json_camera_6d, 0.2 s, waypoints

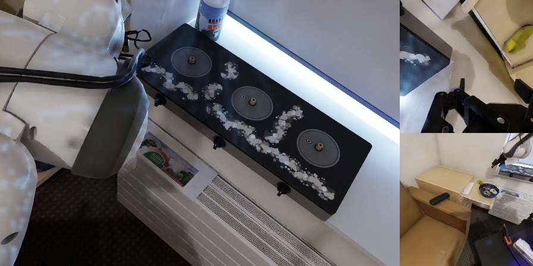R -263 -204 995, -26 9 96, -96 7 -27, 90. Camera 885, 18 -55 -82
{"arm": {"position": [-0.263, -0.204, 0.995], "rotation": [0.087, 0.994, -0.066, -0.961, 0.066, -0.269], "gripper": 0.090}}

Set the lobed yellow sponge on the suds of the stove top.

{"arm": {"position": [-0.301, -0.201, 0.998], "rotation": [0.132, 0.990, -0.057, -0.955, 0.111, -0.275], "gripper": 0.090}}
